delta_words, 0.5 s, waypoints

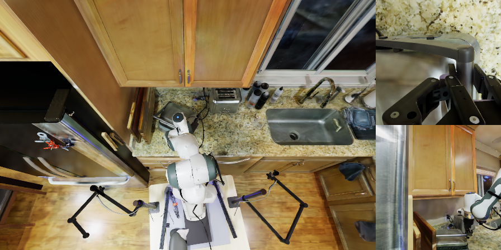R -30 1250 605, 9 97 21, -54 22 -81, 22. Camera 1436, 0 89 47, 100 0 0

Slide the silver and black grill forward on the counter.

R left 28 up 12 near 42 tipnear 1 cw 8 tipright 1 close 21
